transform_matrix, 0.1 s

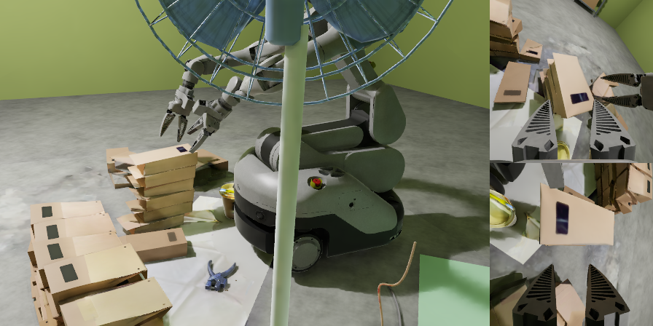R 507 -491 373, 40 6 -91, 91 11 41, 82. L 454 -302 399, 48 -48 -73, -16 -87 47, 101. Camera 862 1410 936, -33 -88 -34, -93 36 0
right matrix: -0.129 0.907 0.401 0.507 0.992 0.113 0.062 -0.491 0.011 0.406 -0.914 0.373; gripper: 0.082
left matrix: 0.862 -0.162 0.481 0.454 0.107 -0.868 -0.484 -0.302 0.496 0.469 -0.731 0.399; gripper: 0.101

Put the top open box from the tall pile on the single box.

right matrix: -0.113 0.908 0.403 0.505 0.994 0.099 0.056 -0.491 0.010 0.407 -0.913 0.357
left matrix: 0.860 -0.180 0.478 0.451 0.093 -0.865 -0.492 -0.303 0.503 0.468 -0.727 0.384; gripper: 0.100
